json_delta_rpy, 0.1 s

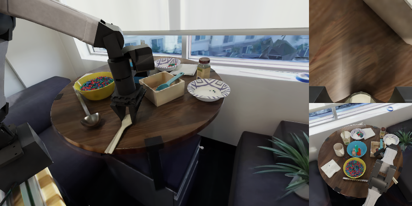R 313 -242 13, 6 2 -100, 46 -89 1, 32. Camera 137 -587 335, 54 62 -58, 70 -70 -10

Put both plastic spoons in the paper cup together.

{"arm": {"position": {"x": 2.7, "y": 3.0, "z": 12.9}, "rotation": {"roll": 0.5, "pitch": -2.1, "yaw": 0.0}, "grip": 0.00}}
